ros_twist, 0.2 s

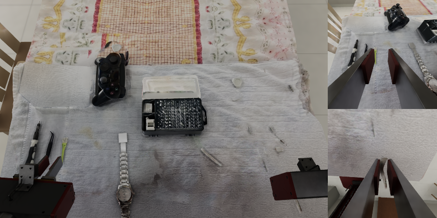R 400 -341 70, -1 0 -100, 6 -100 0, 12. L 449 191 102, 74 -5 -67, -7 -100 0, 23. Camera 363 -60 624, 38 1 -92, 0 -100 -1

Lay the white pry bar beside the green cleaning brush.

right_twist: {linear: {x: 0.029, y: 0.243, z: 0.131}, angular: {x: -0.01, y: 0.01, z: -0.97}}
right_gripper: {position: 0.000}
left_twist: {linear: {x: -0.059, y: -0.163, z: 0.135}, angular: {x: 0.01, y: 0.01, z: -0.85}}
left_gripper: {position: 0.022}
